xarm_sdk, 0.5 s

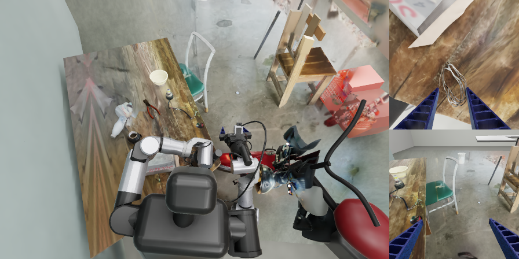R 534 -221 191, 96 14 -25, 15 -99 0, 103. L 339 -18 35, 14 24 -96, 88 -48 1, 45. Camera -119 -34 1185, 53 2 -85, 6 -100 2
right.set_servo_cartesian([534.1, -220.6, 190.5, 179.3, -75.2, 9.2])
right.set_gripper_position(850)
left.set_servo_cartesian([338.9, -18.0, 35.3, 179.4, -15.9, 61.3])
left.set_gripper_position(367)

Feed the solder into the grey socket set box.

left.set_servo_cartesian([382.1, 9.2, 43.7, 178.5, -9.2, 82.7])
left.set_gripper_position(247)
